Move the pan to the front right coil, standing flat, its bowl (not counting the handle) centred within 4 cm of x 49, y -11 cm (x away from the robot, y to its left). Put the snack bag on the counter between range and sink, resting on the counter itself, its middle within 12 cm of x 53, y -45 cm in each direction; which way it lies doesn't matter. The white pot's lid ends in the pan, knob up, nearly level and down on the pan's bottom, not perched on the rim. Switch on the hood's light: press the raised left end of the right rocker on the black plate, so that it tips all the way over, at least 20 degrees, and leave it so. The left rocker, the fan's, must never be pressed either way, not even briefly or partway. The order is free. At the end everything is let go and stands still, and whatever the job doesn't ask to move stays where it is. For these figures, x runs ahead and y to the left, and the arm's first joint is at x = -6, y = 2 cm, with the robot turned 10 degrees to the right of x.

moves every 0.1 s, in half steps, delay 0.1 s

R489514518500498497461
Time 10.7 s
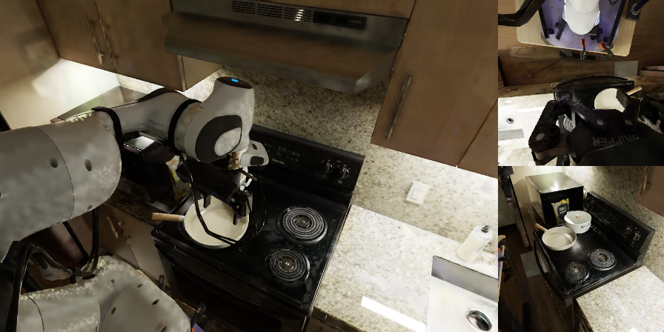C541 R486648374487599490415495553088e428566283

R477530532500498494461
R456558566504496489463
R440580590506496485473
R424598609504496481482
R419608615504496481491
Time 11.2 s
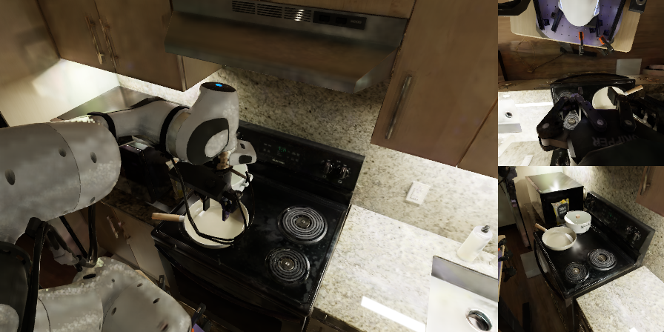C541 R480656383494599491413499550053e430564286

R418612619504496481500
R418614622503496482500
R417614625504496483500
R419614627504494483500
R421612630503494482500
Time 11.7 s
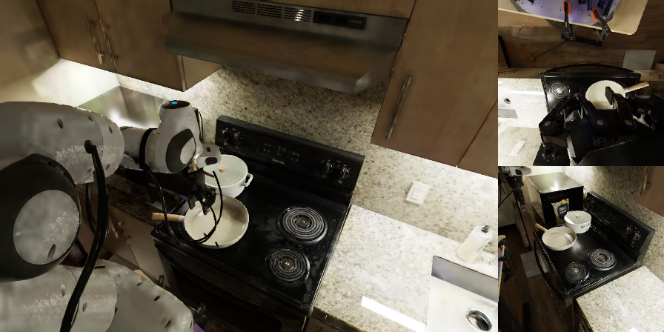C541 R465676403508600495412509546048e435559302

R421610635503494482500
R420610641503494482500
R420614647503496485500
R420616649504496486500
R416620652505498488500
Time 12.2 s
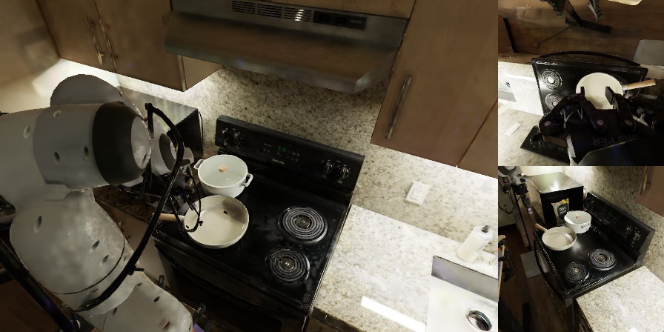C541 R450695424525597499412523541048e445560331

R415624650504498489500
R417628646502498487500
R428632644501498483500
R438636644501500483500
R451644641501500483500
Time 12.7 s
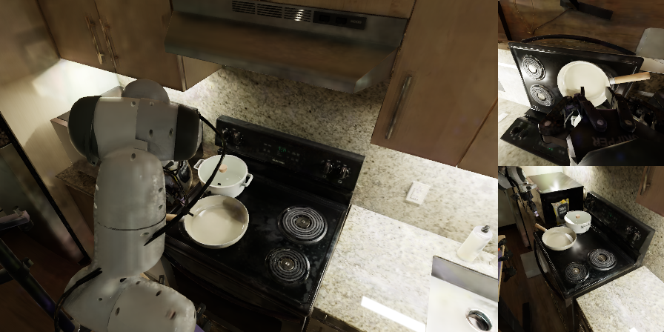C541 R434715446531595503412528538048e455576364

R461648640501500486500
R475646631502500487500
R486640622502502490500
R496614600501502492500
R500586581502502493500
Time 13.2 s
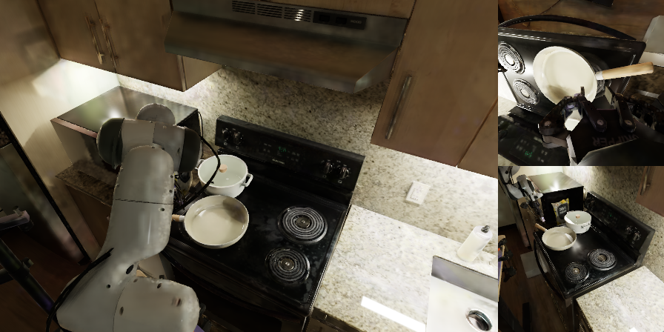C541 R426740466536593504413532537048e450601385

R504550560502500493500
R505522543502498493500
R506504529500498494500
R508496522499498493500
R509494516499496493500
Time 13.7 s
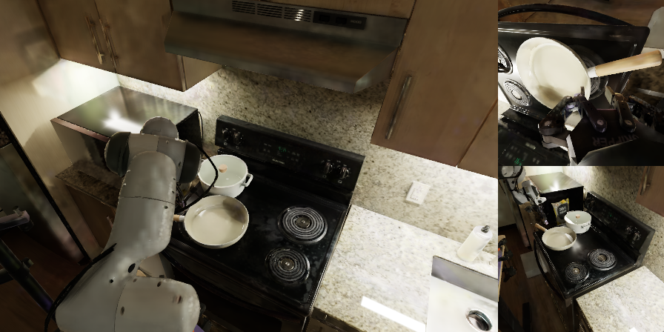C541 R426749473536593504414532539048e447613390

R506498510500498494500
R504502505
R503504500
R503502500
hold
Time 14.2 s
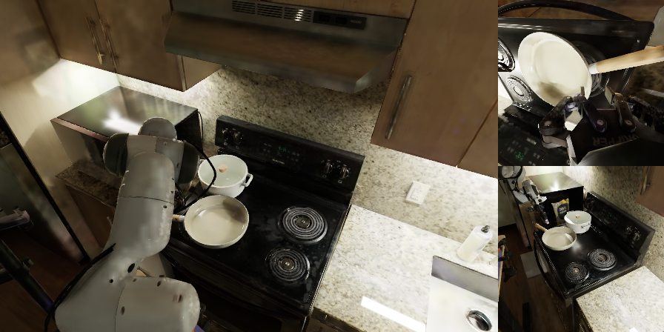C541 R426749475539592504414534538048e446614391

hold
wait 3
R510518505
R520538512500498500500
R531562518
R535582526
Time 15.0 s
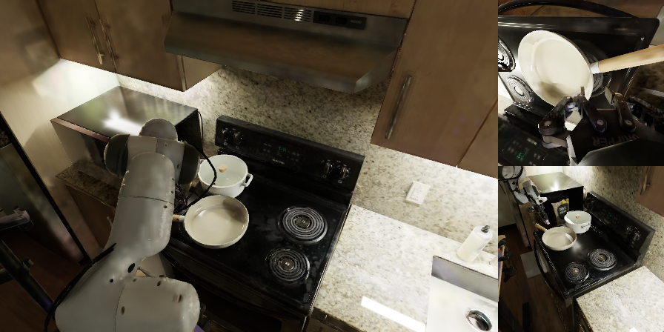C541 R429751475540592504415535538048e446616391

R529586525
R521582524501496504500
R512568521502496506500
R507554520502496506500
R503542519504498505500
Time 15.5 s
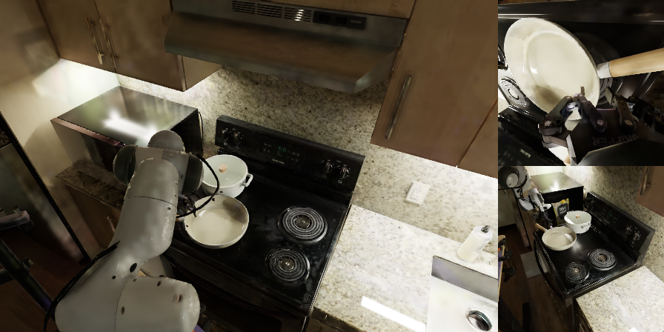C541 R436764476541591503415537537048e447626393

R501534517504498505500
R500528516504498505500
R499524514504496505500
R496518511504496505500
R493512511504496505500
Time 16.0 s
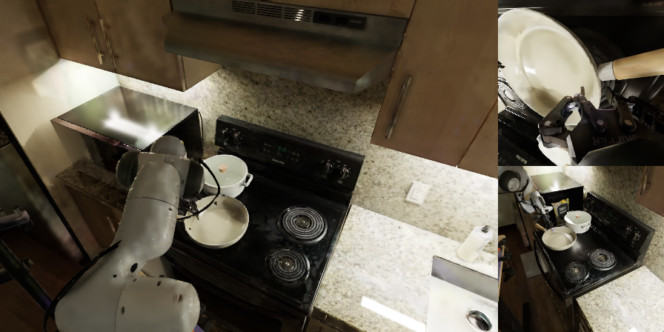C541 R437768477541591503415537538048e447630394

R492508509501498504460
R492506509501498504460
R492506509501498504460
R494508505501498504464
R494506502501500504473
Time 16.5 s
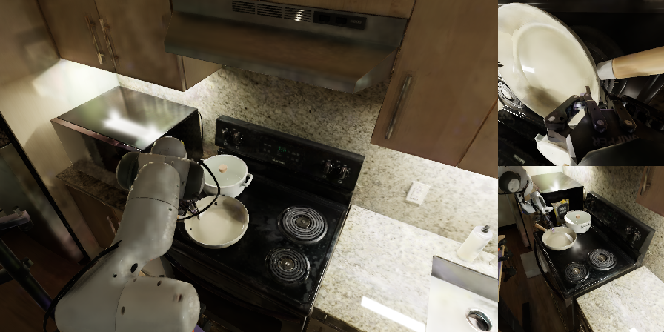C541 R437769479540592504414536537022e447631394

R497504500500500503483
R502502499500502500490
R502502496500502500491
R500502494498502501491
R500502494
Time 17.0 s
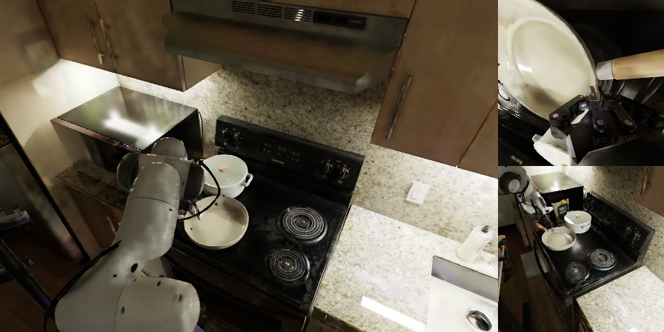C541 R436770479539592505414534537010e447632394

R500502494
R500502494
R499502496
R499502496
R499502496
R499502496
R499502496
R499502496
R499502496
R499502496
R499502496
R499502496
R505482488
R510462481
R536438462
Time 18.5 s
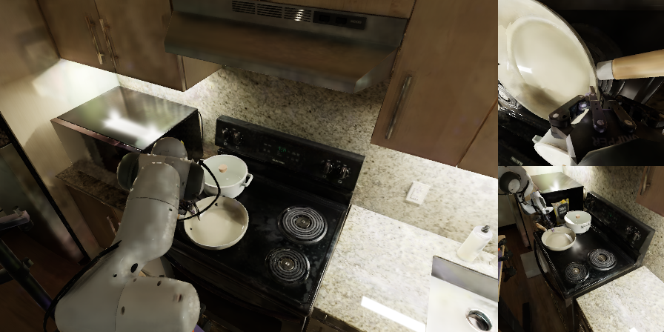C541 R437770479538592505414534537009e449630394

R560414447
R605414429
R644416420
R673422411504500492491
R685426409505498490491
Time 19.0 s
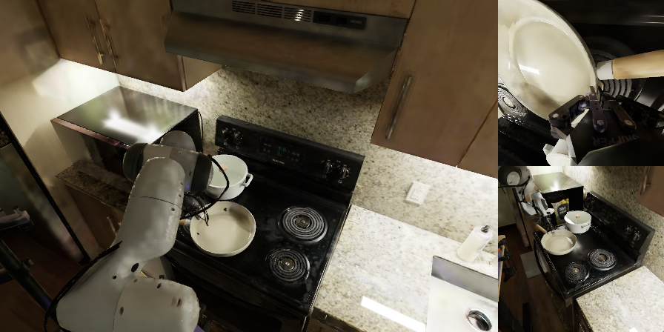C541 R448768469535594502413532537010e455622392

R682428409507496489491
R675428409508496491491
R662428415506496492491
R650428420506496492491
R632430433506496492491
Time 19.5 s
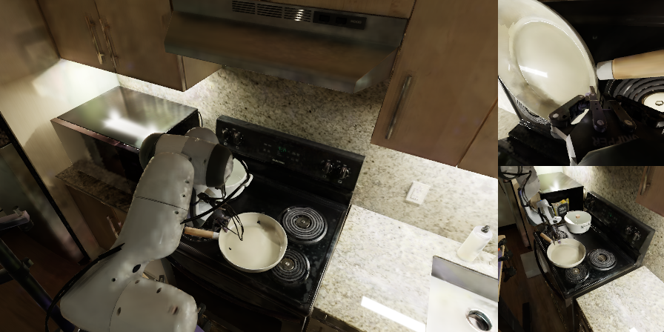C541 R480767452536593501413533537010e468612388

R618432442506496492491
R600438454506496492491
R590442463508496494491
R576452472508496494491
R568458479508496494491
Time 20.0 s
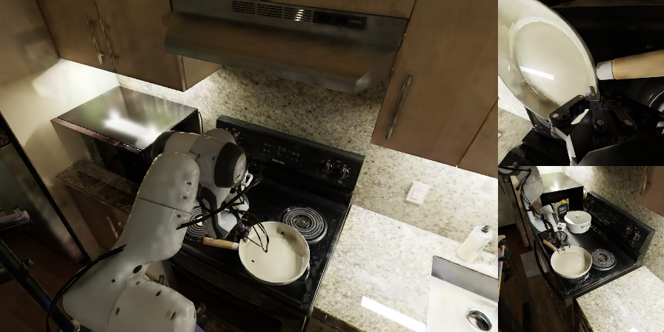C541 R500767440536593501413533537010e475608384

R559464486506496492491
R553472492506496492491
R544478497508496494491
R538482502508496494491
R534484506506496495491
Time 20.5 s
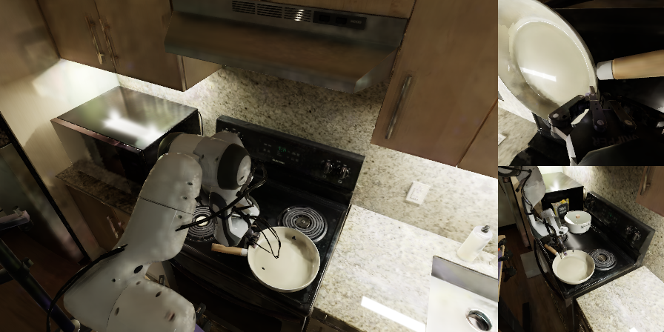C541 R509768434537593501413534537010e478608383

R532488510506496495491
R529490512507496496491
R529492515507496496491
R527494514507496496491
R529498512507498496491
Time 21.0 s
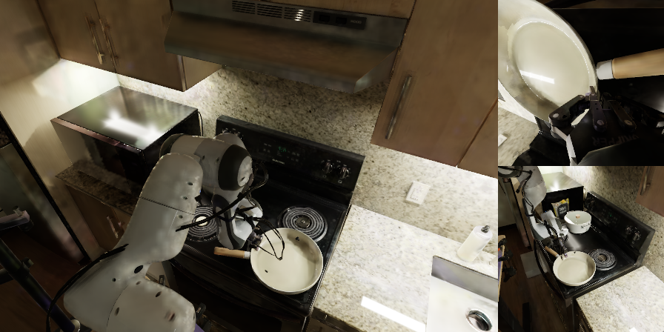C541 R511769432537593502414534537009e479609383

R526496512506498498491
R523496512506498498491
R520496512506498498492
R520496512506498498492
R520496512506496498492
R520496512506496498492
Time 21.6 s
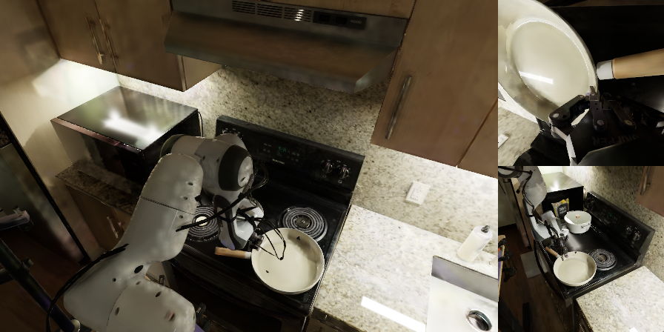C541 R512770433538593503414534538009e479610383

R518496511
R513496510
R506496508
R501496507
R497496505
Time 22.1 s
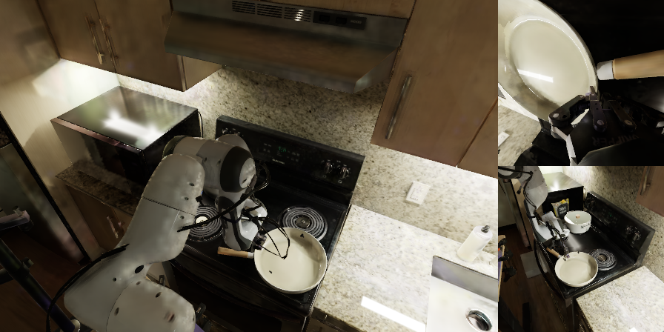C541 R515770433538592505414534537009e480610383

R497496505
R497496505
R497496505500500500522
R497496505500500500522
R495496504500500500522
R493500498497500500513
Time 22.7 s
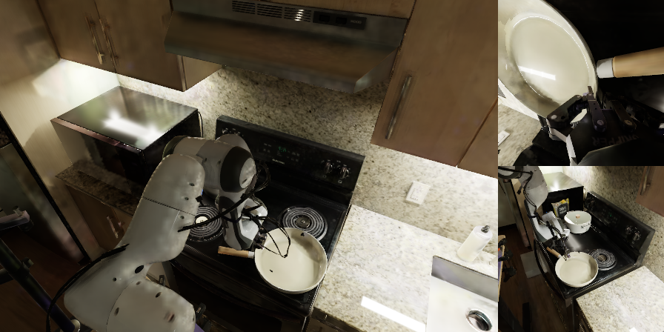C541 R515769435539592506414534537022e480610383

R489502491
R491502489
R491502489
R494502490
R497502490
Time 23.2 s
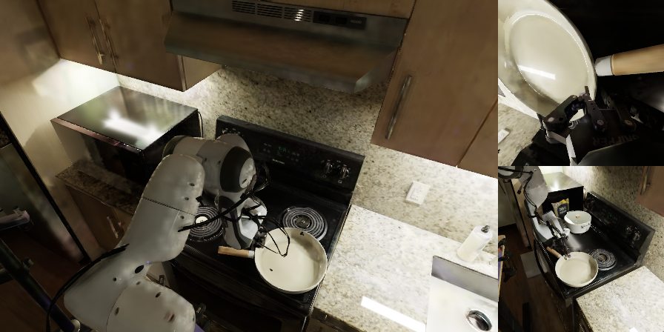C541 R515769435539592506413534537031e480610383

R498500491
R499498496
hold
R492474499500500500509
R482452497502500499509
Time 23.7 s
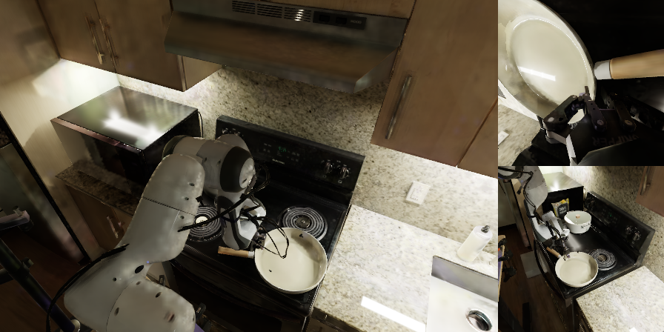C541 R514769434538592504414534537033e480609383

R468418496502500499506
R459390495
R451372507504500502500
R447366518508498504500
R447374555516498507540
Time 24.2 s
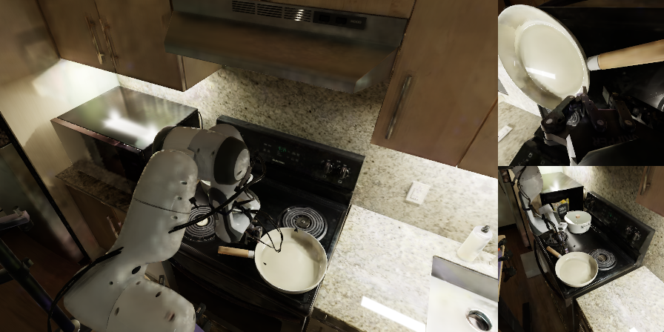C541 R507755437537593506413532537039e477599379

R446386585525496511540
R446402616531494515540
R445416636538494520532
R446428653539492522524
R448438665539492522515
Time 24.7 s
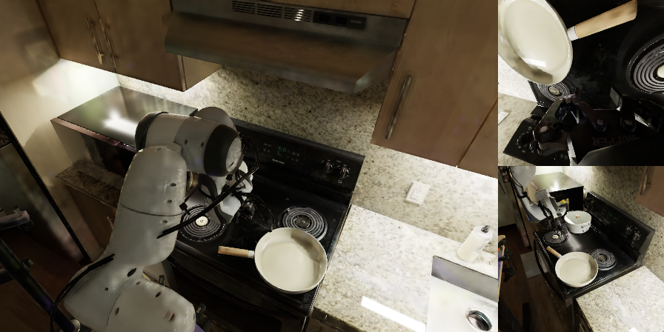C541 R497738454531593522410521538073e473590374

R443450671537492519506
R438464678535490517500
R433484680533486514500
R428500684529484512500
R421514685526484509500
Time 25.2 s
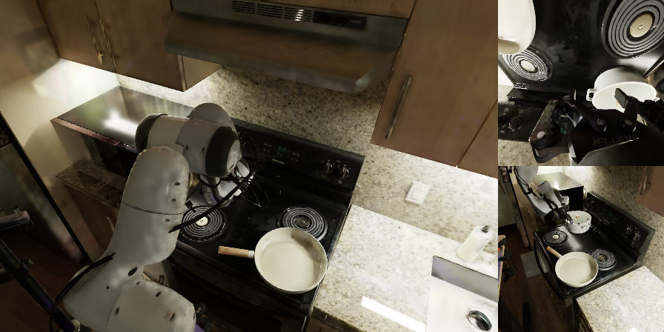C541 R486727481522589541406507535083e472594377

R418524688524480506500
R423528678521480503500
R431532669518482500500
R452528638514486498500
R469524612512490498500
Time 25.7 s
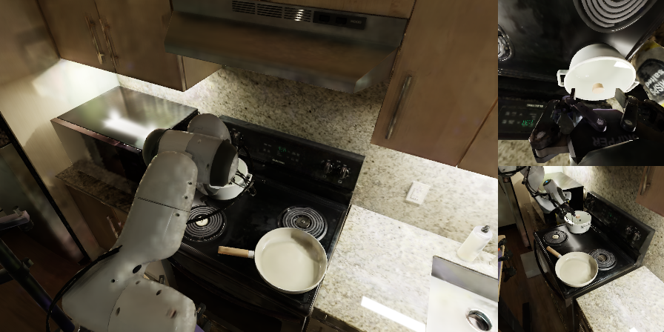C541 R469729511513584553403501524083e470610386

R488518578509494498500
R501512554509498498500
R507508536507498499500
R506504526
R505502522
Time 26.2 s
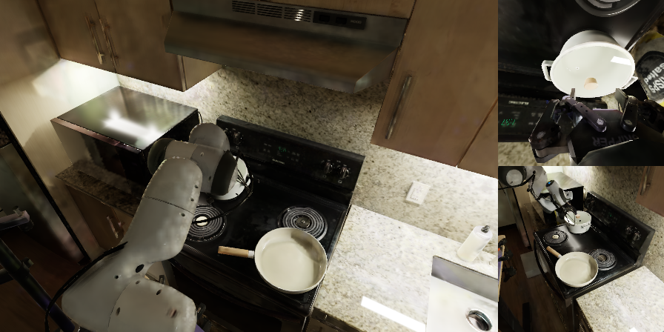C541 R467731518512583555402500522083e470619390

R503502519
R500502516
R499504511
R498502507
R495500504
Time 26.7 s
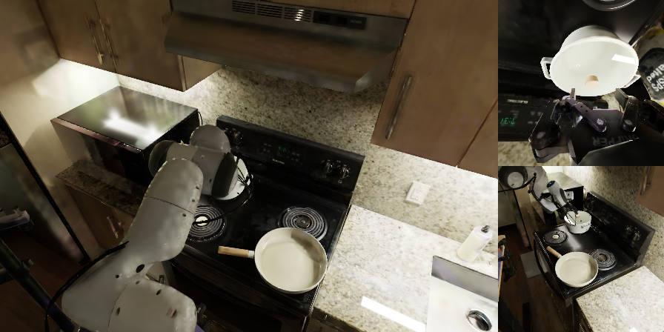C541 R468732520513582556402500522083e470621390

R496498501
R497496500
hold
hold
hold
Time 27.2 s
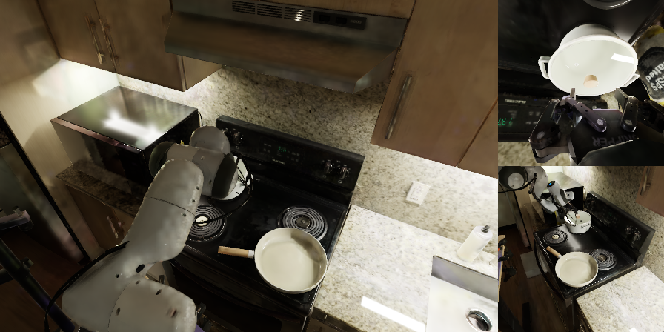C541 R468732521512581557402500521083e470622390

R502500496
R502500496
R502500496
R502500496
R502500496
R502500496
R503500497
R503500497
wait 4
R502514514
R506532532
R508548546
R509562558
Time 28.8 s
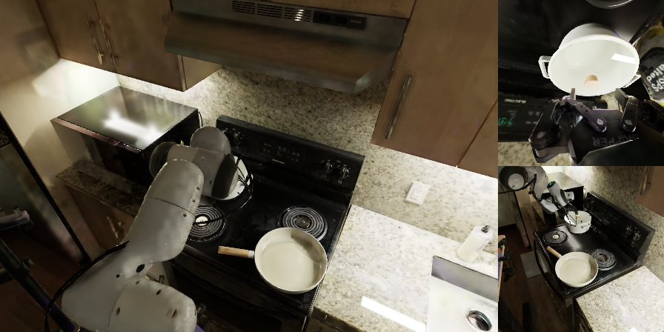C541 R468733522512581557402500520083e470624390

R511566556
R510564552
R512554545
R512544539
R511534535
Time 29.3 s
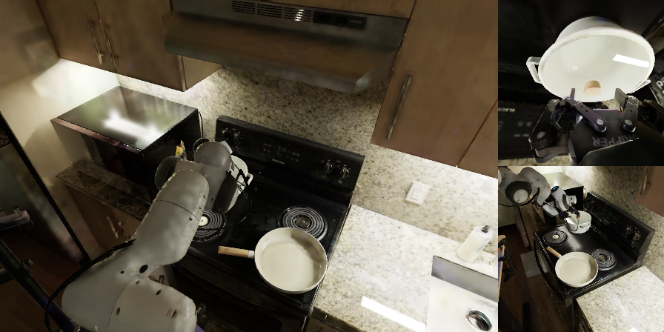C541 R469742528511581557402500520083e470638392

R509528529
R508520522
R506516516
R505512512
R503510510
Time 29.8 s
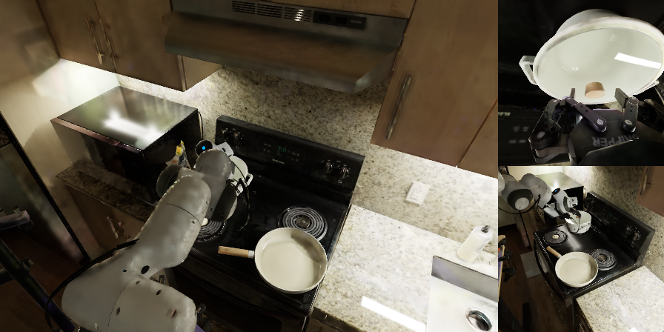C541 R470745530511581558402500520083e469645392

R502510509496504498460
R499506508497502500460
R499502508499502498460
R500500506500500500460
R503498503500500500460
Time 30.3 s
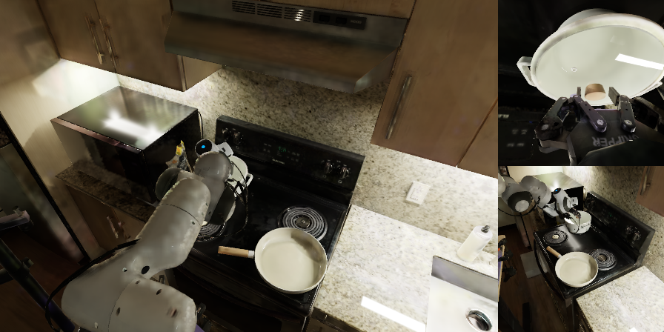C541 R470746531512582556402500521057e468648392

R503498500500500500460
R502500499500500500460
R502500499500500500460
R500500497500500500460
hold
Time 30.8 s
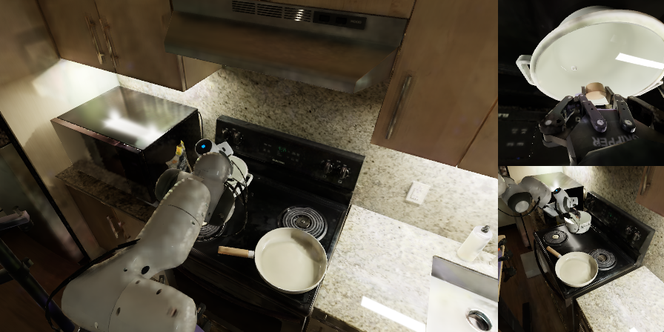C541 R470746532512581557402500521045e467648392

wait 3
R500484497
R502466499
R500444497
R500422497
R502412499
R503410497
R503428495
R501448492
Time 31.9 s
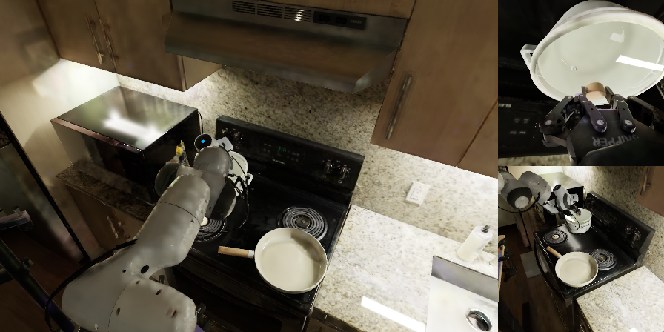C541 R470739533512581557402501520045e468643392

R499464490
R498470491
R500470494
R502468496
R503468497
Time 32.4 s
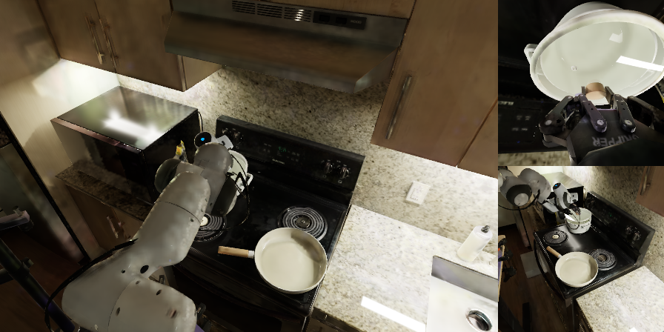C541 R470737532512582557402500521045e469639392

R502474499
R500486497
R499498496
R499506496
R500508500
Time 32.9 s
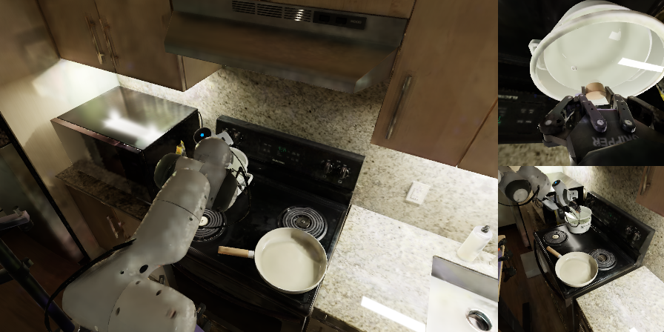C541 R470733531512582556402500521045e470635392

R500506503
R500500506
R498500507
R498500507
R512498490502508499490
R524496472502514499490
R545494438502526499490
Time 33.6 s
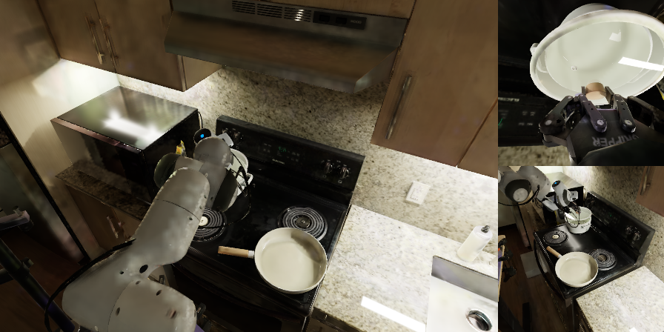C541 R471734530514582556403500523045e469633392

R559488408502534499490
R576482376500546500490
R588478350500552500490
R591476332498556501490
R590480322497558503490
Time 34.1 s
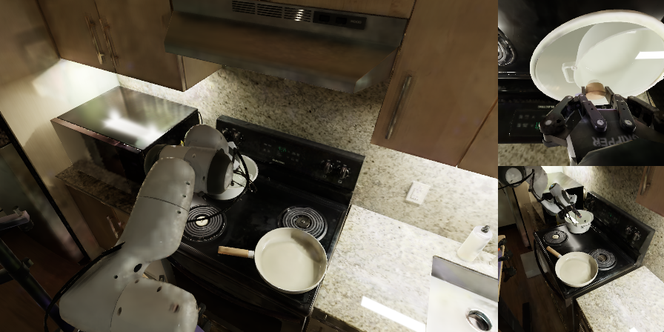C541 R487734514531580551414501551045e465619390

R585486318497558503490
R580494319497558503490
R579502321497558503490
R578508323497558503490
R581512326496556501490
